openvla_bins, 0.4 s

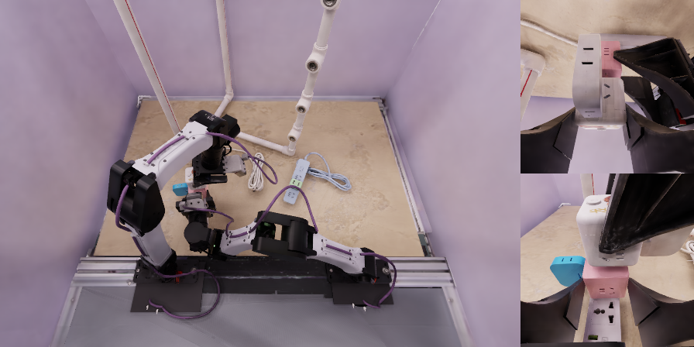R -213 69 848, -18 -87 47, 98 -14 11, 60. L -205 10 805, -25 49 83, 16 87 -46, 58. Camera 855, 0 -48 -88

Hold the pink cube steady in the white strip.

128 128 128 128 128 128 54 128 131 134 128 128 128 51
